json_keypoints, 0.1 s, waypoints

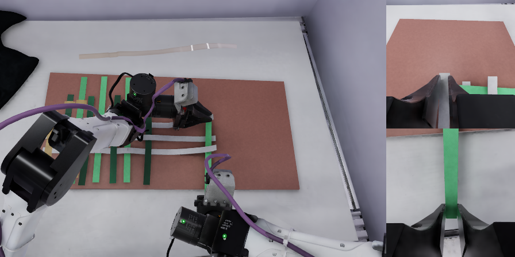R 115 -128 40, 45 -5 -89, -8 -100 2, 15. L 382 -138 77, -2 -100 -9, -100 1 2, 14. Camera 18 -1 847, 39 -12 -91, -4 -99 11
{"right": {"points": [61.5, -121.7, 147.5, 116.7, -110.5, 40.1, 114.0, -145.3, 40.8]}, "left": {"points": [383.7, -18.1, 87.1, 364.9, -137.4, 77.2, 398.7, -137.9, 76.5]}}

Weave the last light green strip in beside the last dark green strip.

{"right": {"points": [99.9, -114.9, 144.2, 156.5, -103.4, 38.2, 156.0, -131.0, 38.5]}, "left": {"points": [384.9, -21.9, 88.2, 373.1, -140.5, 71.3, 393.1, -140.8, 70.9]}}
